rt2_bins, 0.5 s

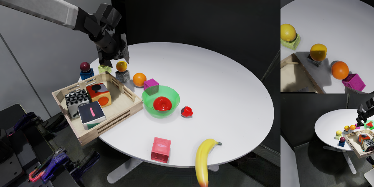R 484 28 157, 63 31 -71, 64 -72 26, 74. Camera 126 -430 484, 55 52 -65, 68 -73 0

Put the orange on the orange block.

0 160 89 114 125 129 126 0
